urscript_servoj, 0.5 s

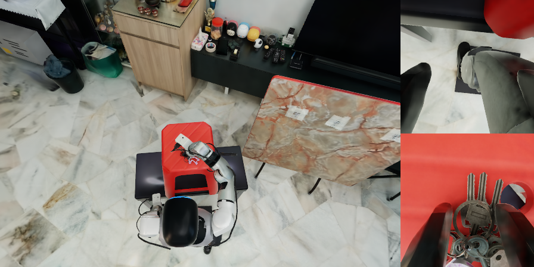R joints -83 -22 41 26 58 85 15, 358 18 507, 28 39 -88, 81 -59 -1, 34. L joints -9 7 12 82 -1 -7 -9, 173 183 104, 43 -4 -90, 12 -99 10, 76. Camera -90 -41 1529, 48 -2 -88, -1 -100 1
servoj([-1.4559, -0.3920, 0.7142, 0.4499, 1.0083, 1.4823, 0.2542]) # right
rq_move(141) # right
servoj([-0.1558, 0.1286, 0.2058, 1.4360, -0.0128, -0.1273, -0.1656]) # left
rq_move(0) # left

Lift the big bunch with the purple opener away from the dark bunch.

servoj([-1.7918, -0.4509, 0.9220, 0.6718, 0.9522, 1.4741, 0.6335]) # right
rq_move(162) # right
